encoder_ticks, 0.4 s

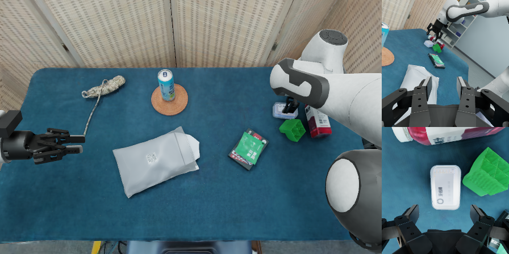R joints -11 33 2 -103 -2 135 45, 649 -347 85, 0 0 -100, -99 12 0, 80. L joints 29 6 13 -134 -55 81 68, 395 316 264, 14 -96 -26, -78 -27 56, 40. Camera 199 -2 858, 39 1 -92, 3 -100 0
1927,2424,2073,881,2028,3588,2556,80,2373,2115,2201,519,1419,2966,2817,40

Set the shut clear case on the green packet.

1930,2444,2071,877,2024,3610,2554,72,2373,2115,2201,519,1419,2966,2817,40
